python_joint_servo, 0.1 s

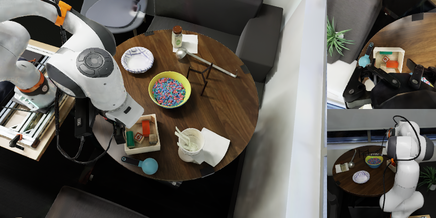R joints 5 -4 -13 -123 -3 119 -38, 517 -85 149, -1 -1 -100, -51 86 0, 88. Camera 738 -277 817, -15 41 -90, 93 36 1
arm.servo_j([0.083, -0.072, -0.235, -2.145, -0.045, 2.085, -0.669])
arm.gripper.move(0.088)

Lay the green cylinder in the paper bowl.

arm.servo_j([0.081, -0.005, -0.239, -2.143, -0.015, 2.151, -0.705])
